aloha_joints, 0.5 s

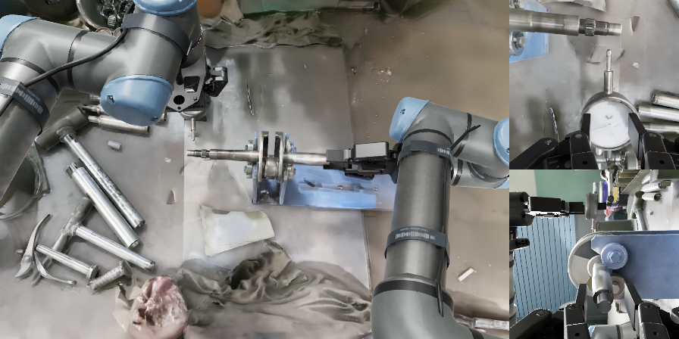R joints -84 -142 -58 -158 166 -89, 621 -53 191, -35 94 -1, 0 -1 -100, 35. L joints -80 -105 -87 -78 90 162, 611 215 231, 0 0 -100, -45 89 0, 35. Camera 288 -41 1048, 29 12 -95, 40 -92 1
[-1.400, -1.840, -1.517, -1.360, 1.564, 2.826, 0.40, -1.460, -2.485, -1.020, -2.752, 2.893, -1.555, 0.40]

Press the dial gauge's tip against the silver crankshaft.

[-1.400, -1.842, -1.523, -1.354, 1.564, 2.827, 0.40, -1.449, -2.472, -1.038, -2.743, 2.905, -1.553, 0.40]
